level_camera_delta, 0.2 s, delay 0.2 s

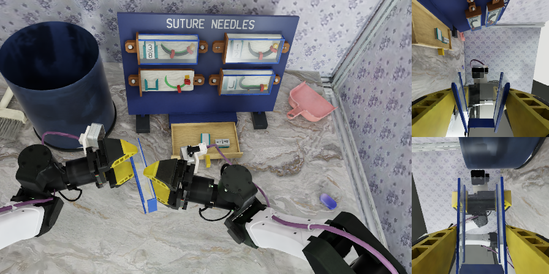R -49 642 272, -99 0 17, -1 100 -1, 70. L -89 643 320, 95 0 33, 0 -100 1, 70. Camera 841, 9 85 51, 99 -11 0

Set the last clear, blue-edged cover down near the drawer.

R500500500500500500486 L498500499499500500515
